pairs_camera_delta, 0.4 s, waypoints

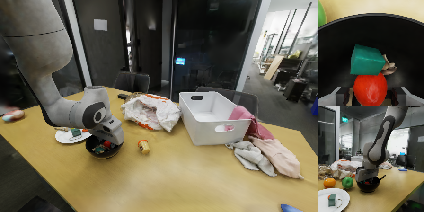R -254 180 614, -2 89 45, 90 21 -38, 55. Camera 477, 0 -89 -45

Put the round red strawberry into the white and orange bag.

position x=+3 y=+1 z=+7 rotation rx=-0.3 ry=+0.5 rz=-1.1 grip=+3
